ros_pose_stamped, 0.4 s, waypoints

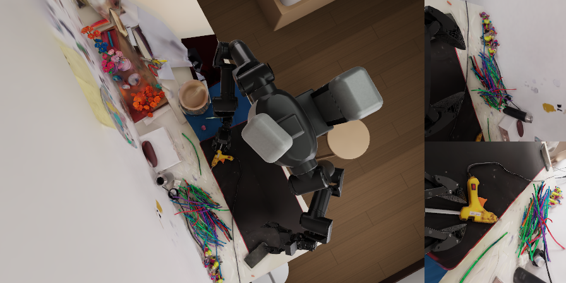R 247 -38 16, 46 53 -71, 75 -66 -1, 49. L 272 448 218, 76 -30 -58, -37 -93 -1, 92. Camera 296 -43 1484, -2 -5 -100, -89 47 0
right_pose: {position: {x: 0.2468, y: -0.0384, z: 0.0155}, orientation: {x: -0.844, y: -0.378, z: -0.346, w: 0.158}}
right_gripper: {position: 0.0487}
left_pose: {position: {x: 0.2725, y: 0.4476, z: 0.2180}, orientation: {x: 0.873, y: -0.172, z: 0.449, w: 0.081}}
left_gripper: {position: 0.0924}

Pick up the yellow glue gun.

right_pose: {position: {x: 0.2471, y: -0.0372, z: 0.0124}, orientation: {x: -0.844, y: -0.378, z: -0.346, w: 0.158}}
right_gripper: {position: 0.0000}
